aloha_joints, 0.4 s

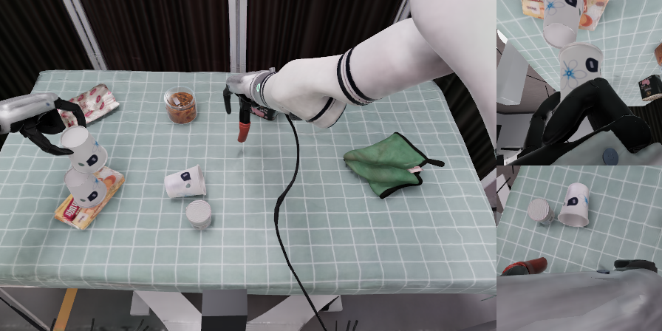R joints 103 -82 -6 -78 22 25 -39, 490 9 167, -28 38 -88, 93 34 -15, 81, tips -18 83 132, -26 150 144, -26 81 86, -46 82 82, -62 81 71. L joints -28 -55 -17 -87 103 32 -43, 413 315 189, -10 -67 -73, 99 -15 0, 47, tips 8 93 123, 24 132 146, 27 81 88, 40 86 67, 56 85 55. Camera 20 -17 707, 56 0 -83, 3 -100 2
[-0.496, -0.964, -0.305, -1.510, 1.796, 0.564, -0.757, 0.49, 0.008, 0.093, 0.123, 0.024, 0.132, 0.146, 0.027, 0.081, 0.088, 0.040, 0.086, 0.067, 0.056, 0.085, 0.055, 1.802, -1.430, -0.109, -1.357, 0.389, 0.434, -0.683, 0.84, -0.018, 0.083, 0.132, -0.026, 0.150, 0.144, -0.026, 0.081, 0.086, -0.046, 0.082, 0.082, -0.062, 0.081, 0.071]

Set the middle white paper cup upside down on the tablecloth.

[-0.568, -1.101, -0.371, -1.462, 1.667, 0.444, -0.605, 0.45, 0.008, 0.093, 0.123, 0.024, 0.132, 0.146, 0.027, 0.081, 0.088, 0.040, 0.086, 0.067, 0.056, 0.085, 0.055, 1.746, -1.493, -0.073, -1.291, 0.434, 0.389, -0.626, 0.90, -0.018, 0.084, 0.132, -0.026, 0.150, 0.144, -0.026, 0.081, 0.086, -0.046, 0.082, 0.082, -0.062, 0.081, 0.071]
